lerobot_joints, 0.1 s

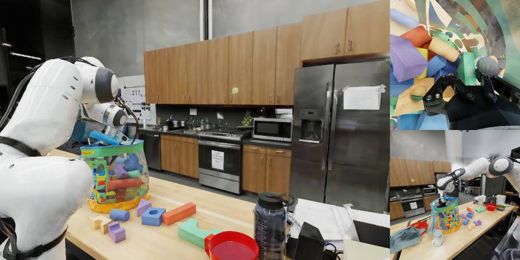R joints 29 36 9 -84 20 108 -3, 480 466 169, -39 22 -89, -44 81 39, 58. Camera -173 -478 490, 86 50 -14, 50 -87 -3
{"j1.pos": 28.6, "j2.pos": 35.6, "j3.pos": 9.4, "j4.pos": -83.8, "j5.pos": 19.6, "j6.pos": 107.7, "j7.pos": -3.2, "grip.pos": 65}

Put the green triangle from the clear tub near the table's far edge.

{"j1.pos": 30.7, "j2.pos": 36.4, "j3.pos": 8.0, "j4.pos": -83.8, "j5.pos": 17.0, "j6.pos": 109.9, "j7.pos": -0.4, "grip.pos": 65}
